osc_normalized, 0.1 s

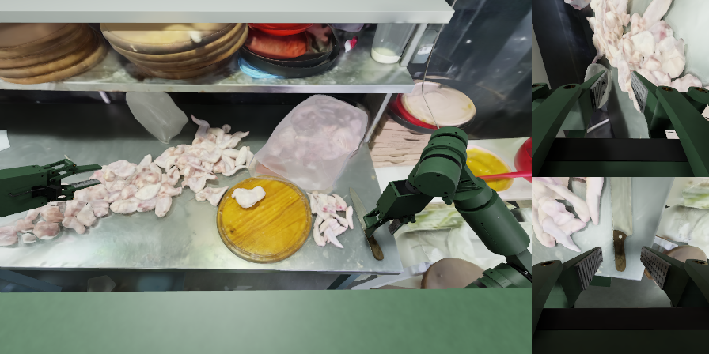R 390 -319 74, -5 -1 -100, 13 -99 1, 58. L 525 480 165, 68 -41 -61, -53 31 -79, 37. Base. Head 0 55. Camera 113 1 742, 57 0 -82, -1 -100 0

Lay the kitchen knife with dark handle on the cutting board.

[-0.006, 0.006, -0.064, 0.000, 0.000, 0.000, -0.17, 0.000, 0.000, 0.000, 0.000, 0.000, 0.000, 0.09, 0.000, 0.000, 0.000, 0.000, 0.000]
